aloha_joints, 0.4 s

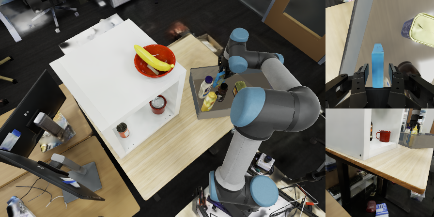R joints -227 -66 94 -119 -90 57, 517 -364 127, 0 0 -100, -97 25 0, 38. Camera 191 358 1106, 34 -29 -89, -64 -76 0
[-3.970, -1.150, 1.649, -2.070, -1.565, 1.000, 0.44]

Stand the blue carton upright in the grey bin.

[-3.970, -1.211, 1.554, -1.912, -1.565, 1.000, 0.92]
